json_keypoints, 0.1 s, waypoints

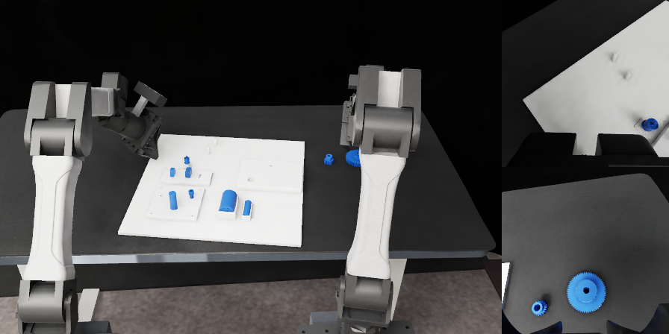R 482 -352 65, 69 -14 -71, -21 -98 -1, 51. L 547 144 19, 45 -56 -69, -78 -62 0, 0. Camera -542 -43 776, 81 -4 -59, -5 -100 0
{"right": {"points": [398.6, -334.9, 149.6, 489.2, -317.4, 65.1, 474.6, -386.6, 64.7]}, "left": {"points": [493.3, 211.8, 102.5, 539.4, 138.2, 19.0, 555.1, 150.7, 19.1]}}

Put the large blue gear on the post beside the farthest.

{"right": {"points": [398.0, -335.4, 149.6, 488.8, -316.5, 65.4, 474.4, -387.1, 64.9]}, "left": {"points": [491.7, 211.8, 96.2, 537.3, 138.6, 12.1, 553.1, 151.0, 12.3]}}
